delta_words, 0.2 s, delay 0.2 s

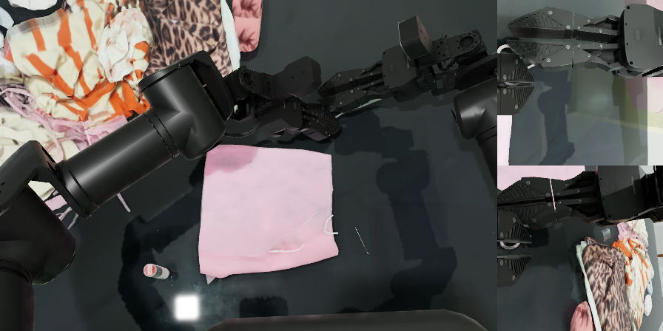R 149 763 362, -81 59 -3, 3 10 99, 16. L 155 773 308, 72 69 7, 8 2 -100, 4. Camera 815, 0 96 28, 100 0 0

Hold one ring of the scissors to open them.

R left 4 down 15 near 2 tipaway 0 close 16 L right 0 close 4
